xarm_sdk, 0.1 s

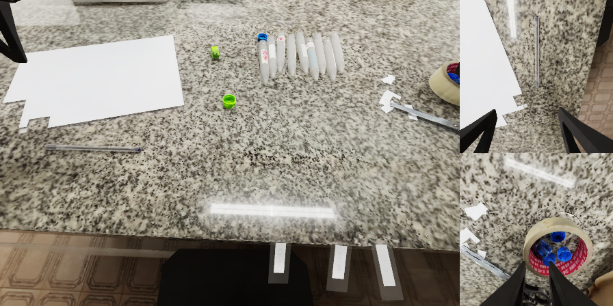R 497 -352 52, -2 -1 -100, 26 -97 1, 26. L 388 265 119, 1 0 -100, -100 3 -1, 69. Base. Camera 220 27 258, 50 0 -87, 1 -100 1
right.set_servo_cartesian([496.8, -352.3, 51.7, 179.7, 1.5, 15.0])
right.set_gripper_position(223)
left.set_servo_cartesian([388.0, 265.1, 119.1, -179.3, 0.2, -92.0])
left.set_gripper_position(589)
base.move(0.0, 0.0, 0.0)

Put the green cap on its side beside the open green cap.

right.set_servo_cartesian([505.8, -335.5, 59.1, 180.2, 0.6, 13.1])
right.set_gripper_position(215)
left.set_servo_cartesian([388.0, 265.1, 119.0, -179.2, 0.3, -92.0])
left.set_gripper_position(592)
base.move(0.0, 0.0, 0.1)
